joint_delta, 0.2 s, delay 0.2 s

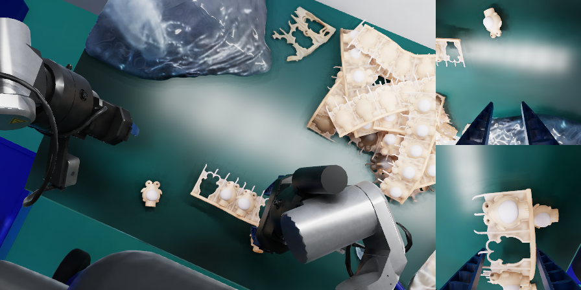R joints -16 -27 36 -107 -35 87 42, 247 -61 67, -1 26 -97, -100 -4 0, 56. L joints -46 77 -77 -119 -112 -36 34, 276 192 125, 9 -37 -92, 1 93 -37, 32. Camera 169 -17 1073, 15 7 -99, 41 -91 0

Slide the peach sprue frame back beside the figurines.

R442533497627491452453459 L500500500500500500500499
